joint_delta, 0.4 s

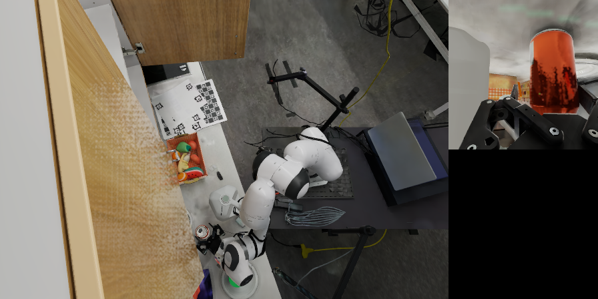R joints 24 41 29 -106 -80 100 146, 534 318 83, 59 -60 -54, 71 70 0, 87. Camera 425 383 1474, 0 -33 -94, -100 -1 0

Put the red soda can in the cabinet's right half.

R519519489516481481507501
